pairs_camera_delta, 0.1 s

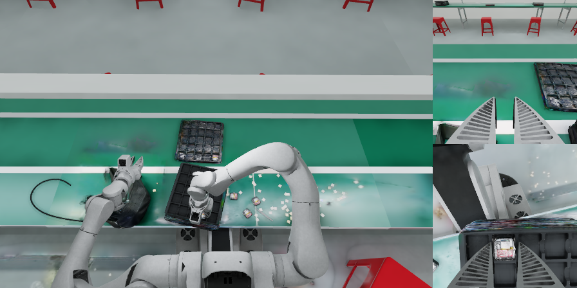R -69 334 1248, -1 54 84, -97 -20 12, 43. L -393 74 1306, 0 -38 92, 100 1 1, 30. Camera 1341, 1 -54 -84

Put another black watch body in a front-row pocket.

R: position x=+1 y=+0 z=-1 rotation rx=-0.1 ry=-0.1 rz=-0.3 grip=+9 | L: grip=+1
